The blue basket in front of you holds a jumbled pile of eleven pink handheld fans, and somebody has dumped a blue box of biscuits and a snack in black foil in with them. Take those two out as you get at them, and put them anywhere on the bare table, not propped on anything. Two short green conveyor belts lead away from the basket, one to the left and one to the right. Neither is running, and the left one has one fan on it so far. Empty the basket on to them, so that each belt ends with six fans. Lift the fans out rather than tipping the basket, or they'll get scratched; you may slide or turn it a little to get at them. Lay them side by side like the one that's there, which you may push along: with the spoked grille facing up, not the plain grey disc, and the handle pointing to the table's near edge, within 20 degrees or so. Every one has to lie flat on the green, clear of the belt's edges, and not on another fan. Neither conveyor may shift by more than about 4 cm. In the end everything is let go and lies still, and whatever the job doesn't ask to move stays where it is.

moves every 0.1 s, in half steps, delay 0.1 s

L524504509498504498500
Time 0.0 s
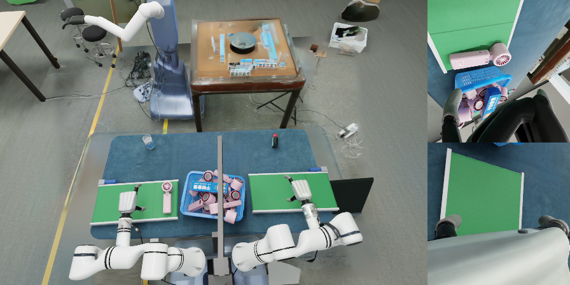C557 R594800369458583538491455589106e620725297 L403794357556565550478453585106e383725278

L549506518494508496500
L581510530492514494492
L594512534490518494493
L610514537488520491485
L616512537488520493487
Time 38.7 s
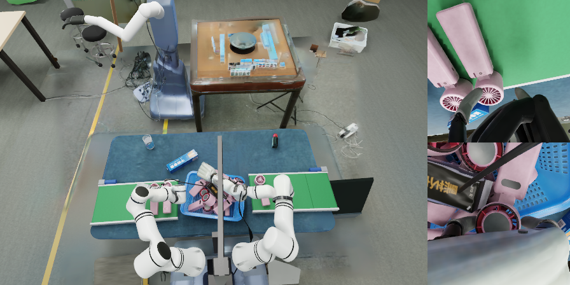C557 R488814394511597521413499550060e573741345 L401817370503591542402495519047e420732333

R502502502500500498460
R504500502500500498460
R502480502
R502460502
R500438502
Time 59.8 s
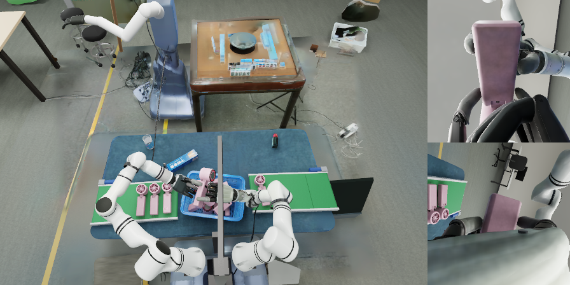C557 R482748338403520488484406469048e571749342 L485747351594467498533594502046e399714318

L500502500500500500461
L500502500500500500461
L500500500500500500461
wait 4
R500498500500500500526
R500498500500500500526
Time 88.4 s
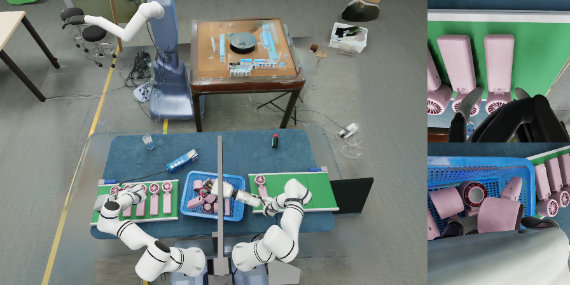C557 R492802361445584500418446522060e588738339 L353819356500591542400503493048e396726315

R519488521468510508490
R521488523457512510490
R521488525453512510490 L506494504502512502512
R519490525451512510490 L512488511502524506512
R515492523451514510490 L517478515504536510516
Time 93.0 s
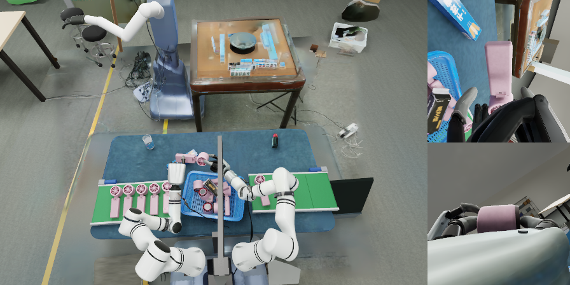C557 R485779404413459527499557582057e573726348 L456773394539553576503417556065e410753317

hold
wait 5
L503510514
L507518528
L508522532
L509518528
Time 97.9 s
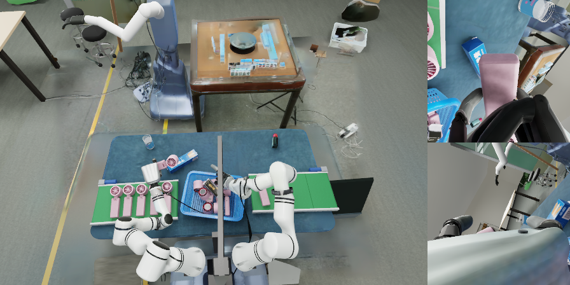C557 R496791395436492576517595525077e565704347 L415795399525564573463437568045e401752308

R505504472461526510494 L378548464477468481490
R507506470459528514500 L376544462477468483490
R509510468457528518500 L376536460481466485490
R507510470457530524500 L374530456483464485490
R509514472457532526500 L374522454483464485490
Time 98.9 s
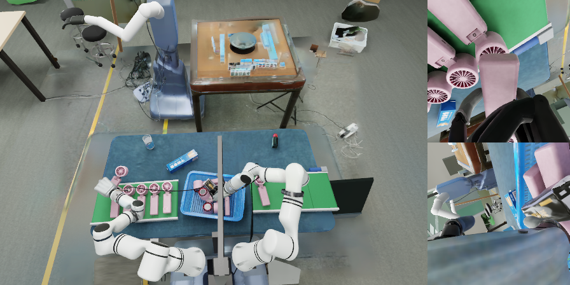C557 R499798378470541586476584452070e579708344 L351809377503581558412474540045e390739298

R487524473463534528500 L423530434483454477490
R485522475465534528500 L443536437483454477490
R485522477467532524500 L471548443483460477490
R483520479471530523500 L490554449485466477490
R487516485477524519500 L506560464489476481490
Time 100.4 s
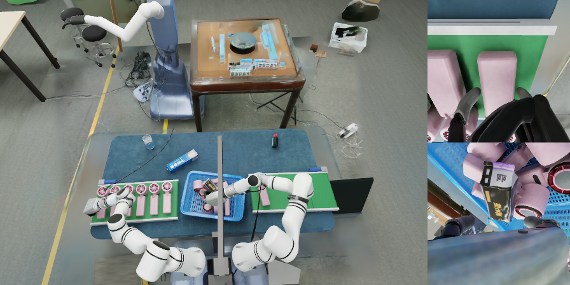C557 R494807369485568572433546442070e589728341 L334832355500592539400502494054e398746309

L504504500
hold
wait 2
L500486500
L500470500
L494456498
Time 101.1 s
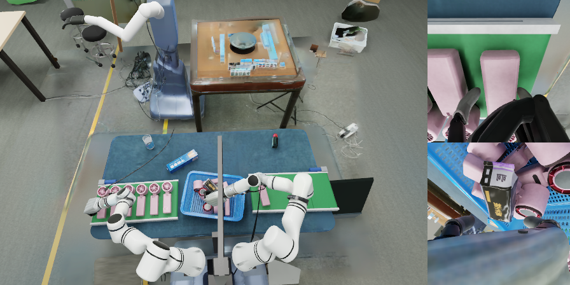C557 R494807369485568572433546442070e589728341 L335831355500592539400503495054e397745309

L494452496
L496454496
L496458496
L498476496
L498492498
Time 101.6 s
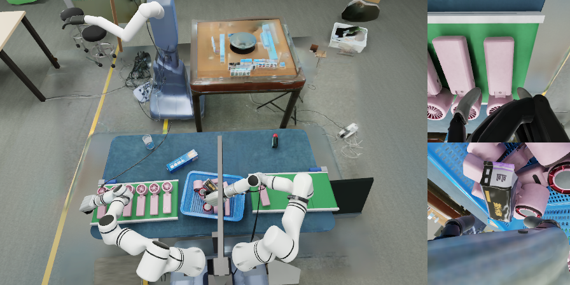C557 R494807369485568572433546442070e589728341 L334820355500592539400502495054e393739306

hold
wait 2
R506518506
R512538511
R519552513
R519554513
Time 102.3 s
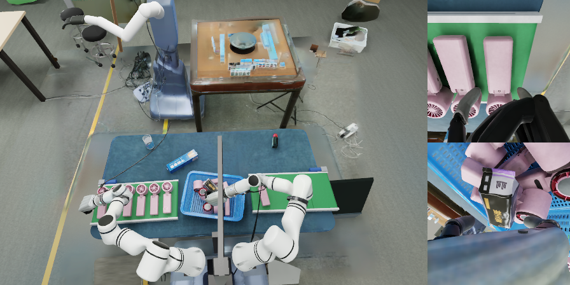C557 R495811371485568572433546442070e589732340 L334820355500592539400502494054e393738306

R517548513
R514540509
R506520504500500500460
R502506500500500500460
R500500498500500500460
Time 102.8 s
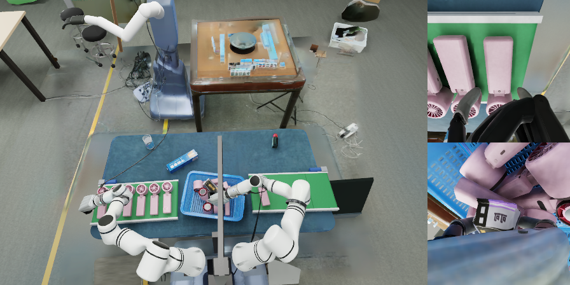C557 R499820374485568572432546443048e589740338 L334820355500592539400502494054e393738306

R500500498500500500460
R500500498502500500460
R500484500
R500466498
R500446500
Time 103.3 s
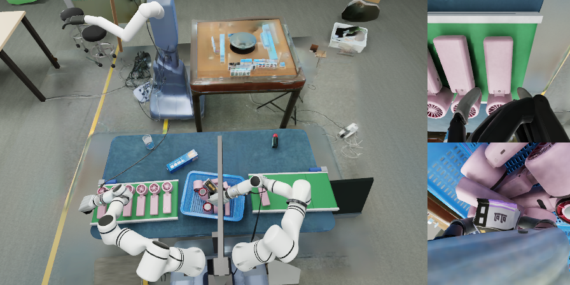C557 R499818373486568572432546443048e590739338 L334820355500592539400502494054e393738306

R498436502
R498442504
R498450502
R498472500
R498490500
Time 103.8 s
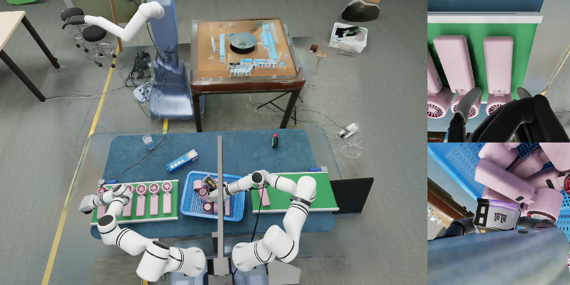C557 R499806373486568572432546443048e592730338 L334820355500592539400502494055e393738305

hold
hold
R507498512510492492490 L520498505500508500500
R515498525519484487490 L542496510500518502500
R522500537529476481490 L565490515498530504500
R528500543535472478490 L579486516498538506500
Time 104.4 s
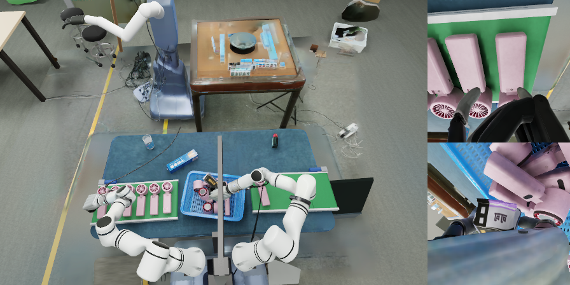C557 R500805377483561577440556443048e591728339 L341820357504592539400502504055e391737303

R532498546537468474490 L597486523500546506507
R532496548537466474490 L607486521500550506507
R532494546537466474490 L615488523502554506511
R532492544537466474490 L615490523502554506509
R532490544535464472490 L617490522504554506512
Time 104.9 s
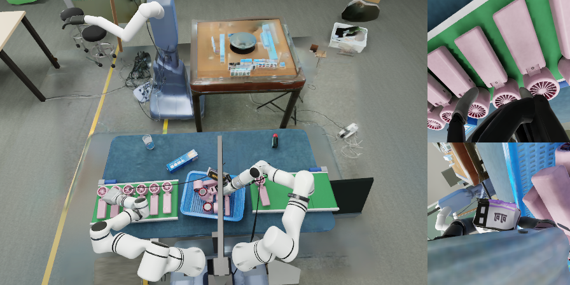C557 R508804388469538587471583453048e588722342 L370817363517592535411499546062e388735298

R532490544533464472490 L621490522504554504510
R530492541533464472490 L623490520504554502512
R530492539533464472490 L625488522506554502509
R530494537531462471490 L627486520506554502511
R530494539531462471490 L629486518506554502509
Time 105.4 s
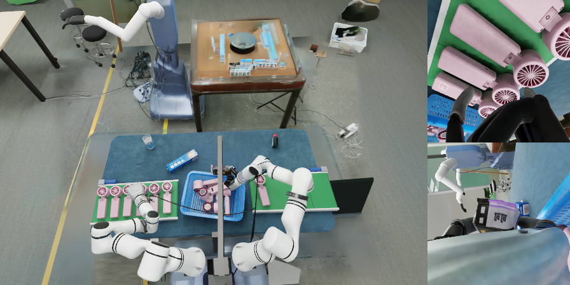C557 R515801399444521580510598481047e586716343 L404814368530592526447494584077e389735300

R530496537529464469490 L627484518508554502507
R528496535529462469490 L629484516508554502505e514496535
R526500533527462469490 L631486514508552502500e518496539
R528502533528464467490 L632488512508554502500
R525502529528462467490 L632494508508554504500
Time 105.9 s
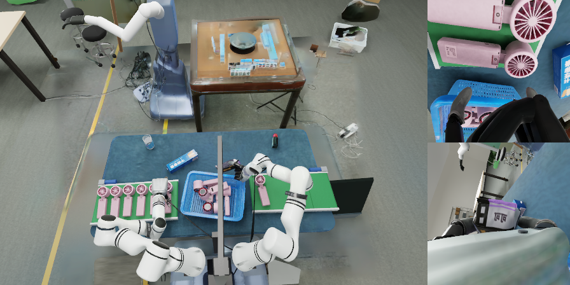C557 R522801407425521563538592514047e584714343 L437811373537591516491486599080e393736307

R523504527526460467490 L630496506508554504500
R521508525524460467490 L628502504508552504500
R521510525524462467490 L622508504510552506500
R517514523522462465490 L612514501510548506500
R517516519522460463490 L602516501510544506500
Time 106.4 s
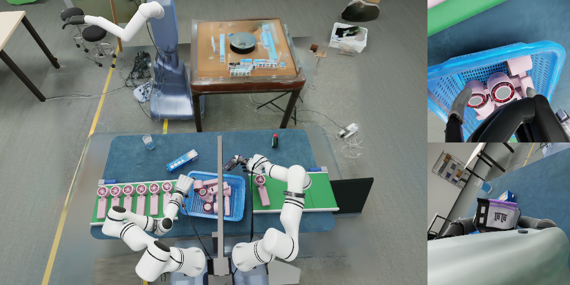C557 R528803413415533541551573545047e582713344 L465812374537593507532480593080e399737315

R513516519520458465490 L580514498506534504500
R515518515520458465490 L564510497504526504500
R513518515520460465490 L532506500502514502500
R513522513518460463490 L512502497
R510522510516460463490
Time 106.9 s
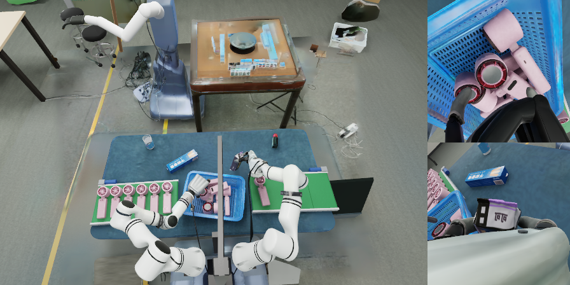C557 R532808418420558516547543577047e578715346 L481814374535594503552478582080e405739321

R512522511516458463490
R510522510516458463490
R512522511516460463490
R510522508516460463490
R512522509516458463490
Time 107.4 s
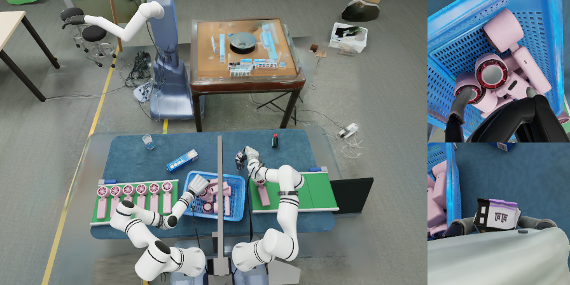C557 R535812421438579502528519594047e576718347 L481814374535594503553478582080e405739321

R512522509516458463490
R514524507514460463490
R514524507514460461490
R514524509516460461490
R516522509516462461490
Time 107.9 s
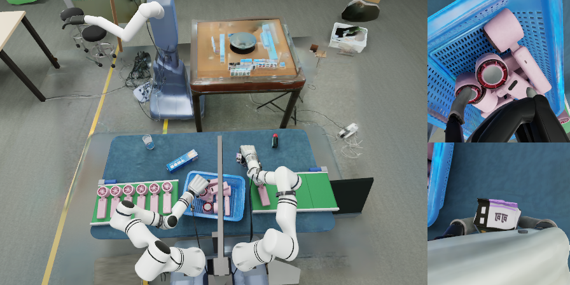C557 R537817424469595497494501600047e574722347 L481814374535594503553478582080e405739321

R516524507514462461490
R516522511516462461490
R516522511516462459490
R516520511516462459490
R516518511516462461490
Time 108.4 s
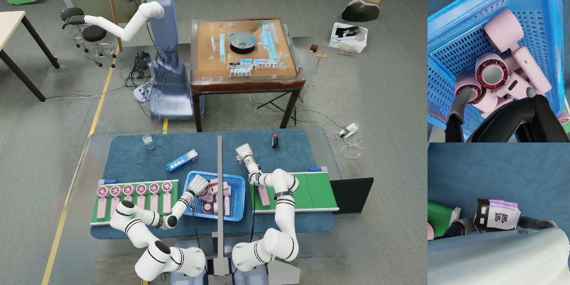C557 R540822427504600507460496591046e573728347 L481814374535594503553478582080e405739321

R516518511516464459490
R516520511516464459490
R508516510516466463490
R509514512516468463490
R508516510516470467490
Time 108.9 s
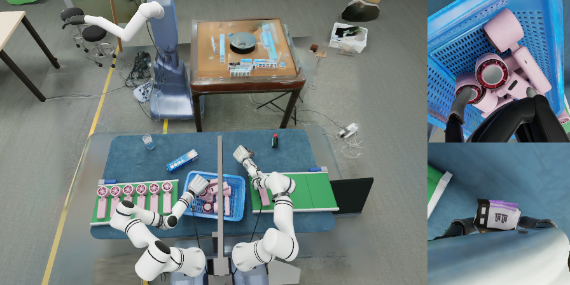C557 R543826430535589529430504572046e570734347 L481814374535594503553478582080e405739321

R508516508515472469490
R506526506511478474490
R504536504507484482490
R504542502502492490490
R504544498500496494490
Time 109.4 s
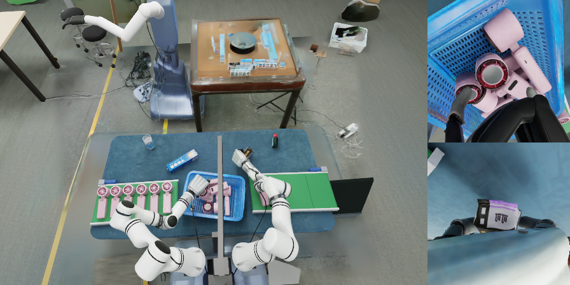C557 R544831432544579543421511560046e568741346 L481814374535594503553478582080e405739321

R502534498
R502528498
R502514500500500500532
R502506498500500500532
R502502498500500500524
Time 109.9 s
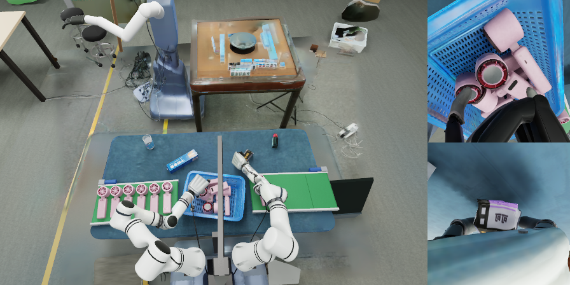C557 R544838432545578544420512559055e566749343 L481814374535594503553478582080e405739321

R502502498500500498506
hold
hold
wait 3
R500484500
R500468500
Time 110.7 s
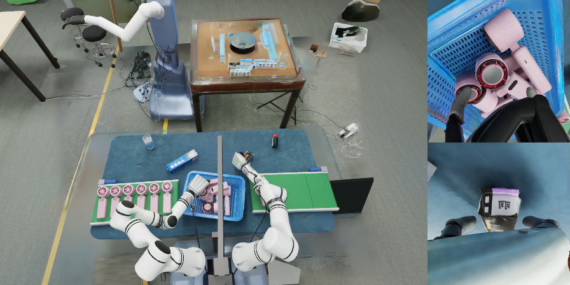C557 R544838431545578544420513559066e566748343 L481814374535594503553478582080e405739321

R498452506
R498450504
R498452504
R498456504
R498472502
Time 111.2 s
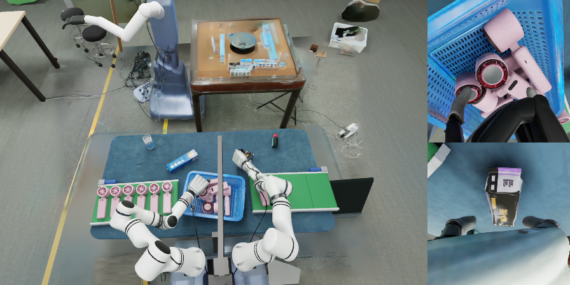C557 R544828431546578544420513559066e569738346 L481814374535594503553478582081e405739321

R498488502
hold
hold
hold
L500522500504500502500
L500544500506500502500
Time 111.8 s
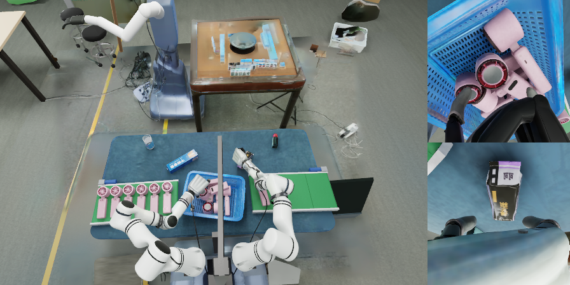C557 R544825432545578544420513559066e570735347 L481815374535594503553477582081e405740321

L500550498
L502542500504500502500
L502534500506500502500
L504530498
L500526500504500502500
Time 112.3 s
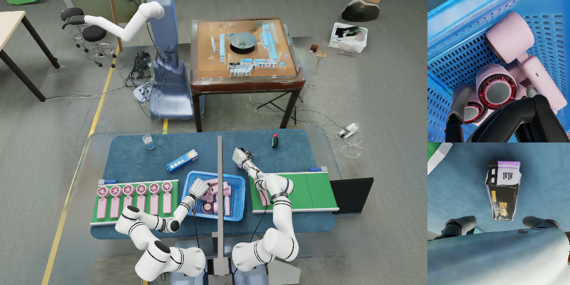C557 R544825432545578544420513559066e570735347 L480825374533594507553475581081e408749318

L500524500
L502514500502500500460
L502504500500500500460
L502498500500500500460
L502498502500500500460
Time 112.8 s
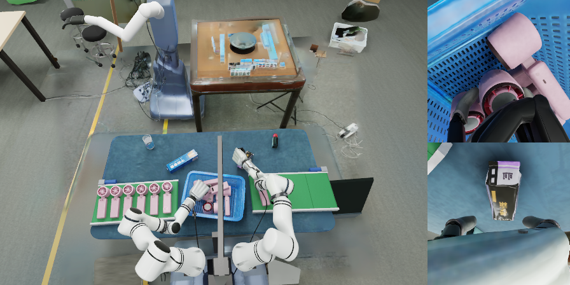C557 R544825432545578544420513559066e570735347 L480829374532594508553475581061e409752317

L502498502500500500460
L500498502500500500460
L500482502
L500466502
L500446502
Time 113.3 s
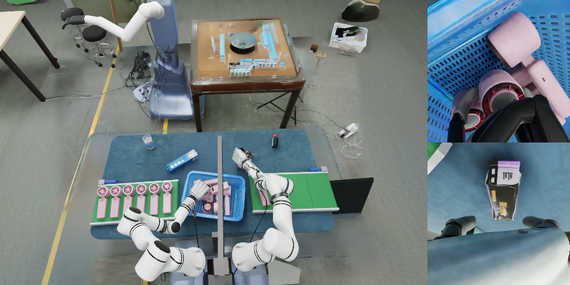C557 R544825432545578544420513559066e570735347 L481826374532594507554475580062e408749318

L498438504
L500442506
L498452504
L498474502
L498492504
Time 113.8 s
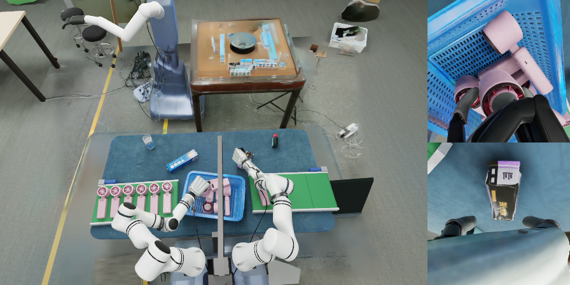C557 R544825432545578544420513559066e570735347 L481814374532594508554475581062e405742320

hold
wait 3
L502494496497498488490
L505490488493498478490
L501484482490498467490
L503480476486498459490
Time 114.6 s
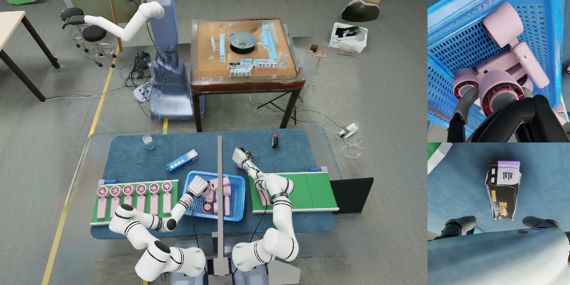C557 R544825432545578544420513559066e570735347 L482812371548588503548472583062e402742316

L501476476484496457490
L503474474482498457490
L501472474480498457490
L499472474478498457490
R489486485502492508500 L499470474476500457490
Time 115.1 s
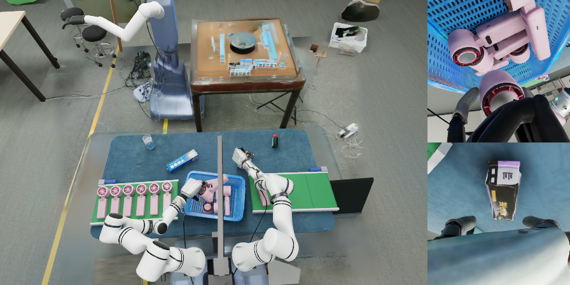C557 R544825432545578544420513559066e570734347 L483806365578562491533471590062e395741308

R475472473503484516500 L499468474476500457490
R462456454505474524500 L499468474476500459490
R453446442505468530500 L499466474474500459490
R451436434504464532500 L497464476474500459490
R449430428504462532500 L497464476474500459490
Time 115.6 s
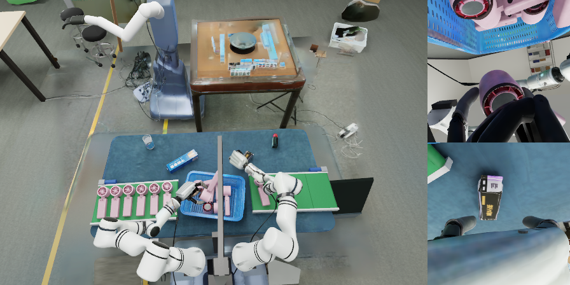C557 R534815422519583553409494542066e578730346 L484797359596521481522484596062e392738304

R452424424502462532500 L495464478474502459490
R454422420500462532500 L495464478474502457490
R462420420500462532500 L495464478474502459490
R464420418499462532500 L497464476474504461490
R468418420499464530500 L495468480478504465490
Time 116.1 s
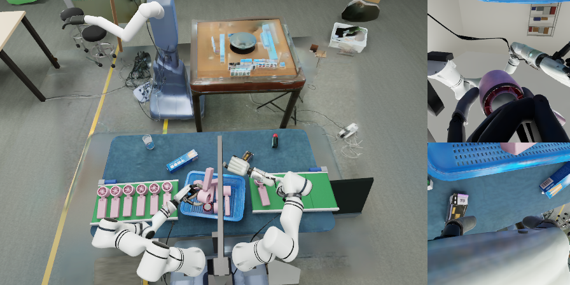C557 R521795402475582552407465509066e585725343 L482787353595477481520502598062e392738304

R468416420499464528500 L495470484481504469490
R464418420499462528500 L499476486485504475490
R460420422499462528500 L499480488487502479490
R451426426499464528500 L500490492492502490490
R445430427497464526500 L500496498
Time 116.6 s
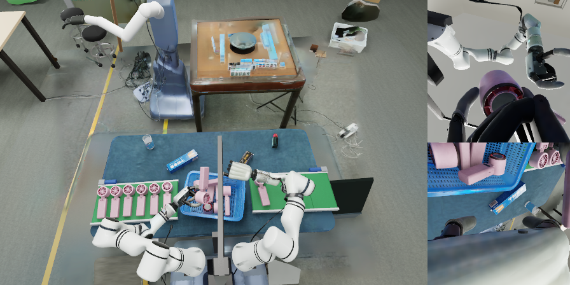C557 R511774382440571536420443481067e586724343 L481781350587453484524512596062e392739304

R443442435497466524500
R443448443499470522500
R452464456497476516500
R462470464497482512500
R481486481500490506500
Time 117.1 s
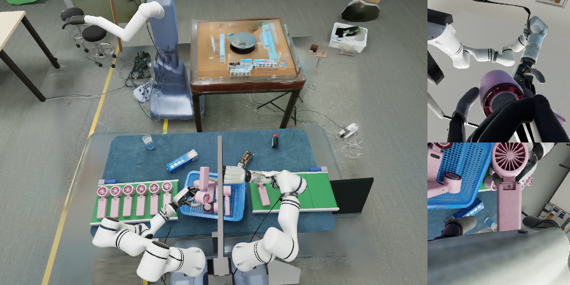C557 R497761367421559516440429464067e580726345 L481781350586452484525512596062e392739304

R494494492
hold
hold
hold
R484510503496500496500
R470518509496502490500
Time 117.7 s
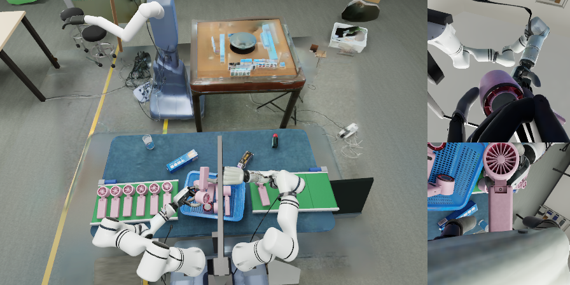C557 R496760366420559514441429463067e578726346 L481781350586452484525512596062e392739304

R465522510497504488500
R472520509498502492500
R478518507498502494500
R482514505
R488508503
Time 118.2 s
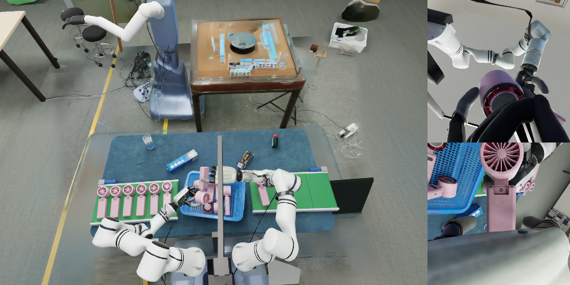C557 R489764368425564514435432465067e574725347 L481781350586452484525512596061e392739304

R490508504
R490510504
R488510503
R488510505
R490508504
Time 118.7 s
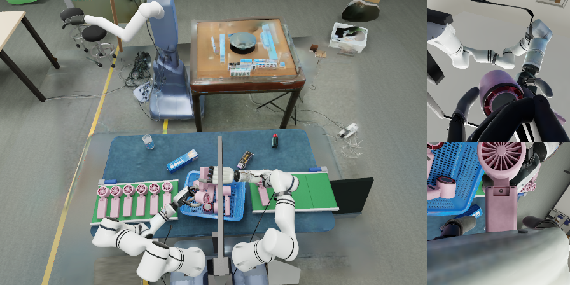C557 R487767369425565514435432465067e573727348 L481781350586452484525512596061e392739304

R494504502500500498460
R498500500500500500460
R500500502500500500460
R500502502498500500461
R500502502498500500460
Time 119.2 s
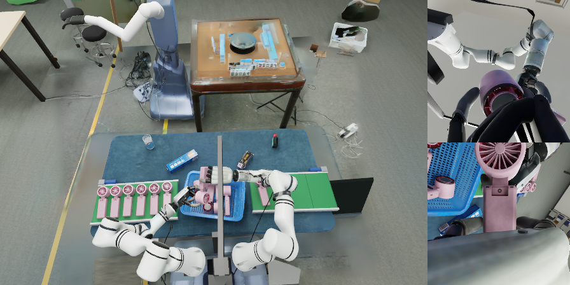C557 R485767370425565514435433465044e572728348 L481781350586452484525512596061e392739304

R502502500500502500460
hold
hold
hold
hold
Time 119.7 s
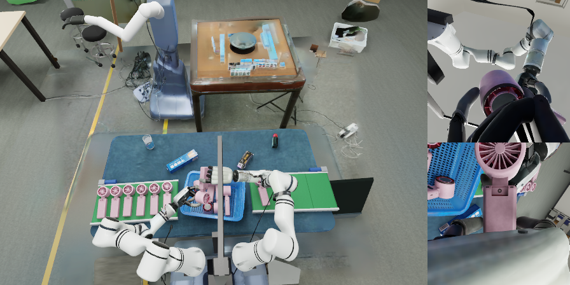C557 R486767369425565514435432465044e572728348 L481781350586452484525512596061e392739304

L500500500500500500537
L500500500500500500537
L500500500500500500526
R498496498 L500504500500500500506
R498496500 L500504500
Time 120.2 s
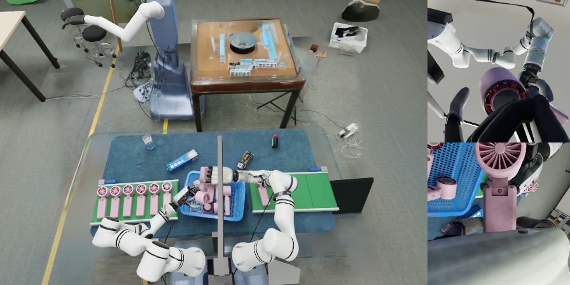C557 R486768370426565514434433466044e572728348 L481780350586452484525512596087e392739304

R498496500
hold
L488516499
L474530503
L465528510
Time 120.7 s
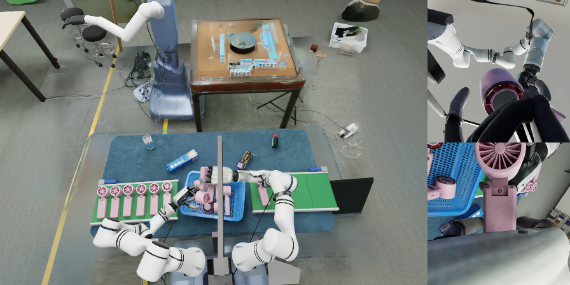C557 R486768370426565515434433466044e572728348 L479782350586452484525512596087e393739304

L465518514
R514498511492508504490 L471500527
R525498521482518505490 L476484535500500502500
R544504536472532507490 L482470539500498502500
R554506543468538508490 L486466539
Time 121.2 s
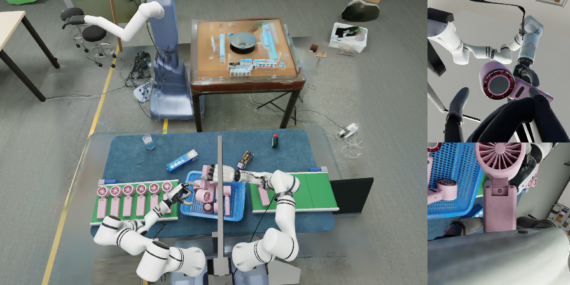C557 R489767373425564515434428477044e575728347 L472783356586452484525513596087e393739306

R566514545463542510490 L495478522
R570516545461542510490 L498494510
R574524542458542508490
R574526540458542508490
R574532536458542508490
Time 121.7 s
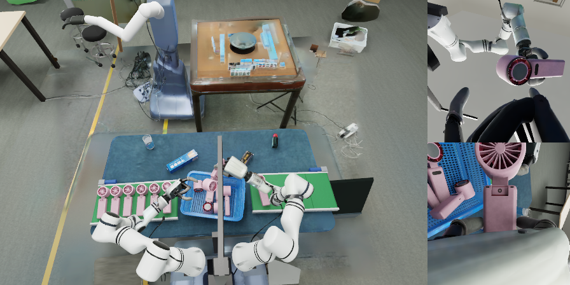C557 R505771384426564521441424527044e588728341 L471780360587452485524513596087e393735308

R573532533460542508490
R571536529460542508490
R571536525457542510490
R571538521459542512490
R569538519461542510490
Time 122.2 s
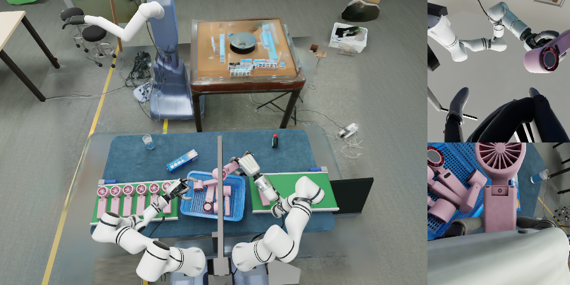C557 R524780392430567525467438571044e596727336 L471780360587452485524513596087e393735308

R567538515461542510490
R567534513463544512490
R572532509465546512490
R572530507465546512490
R574526505467548510490
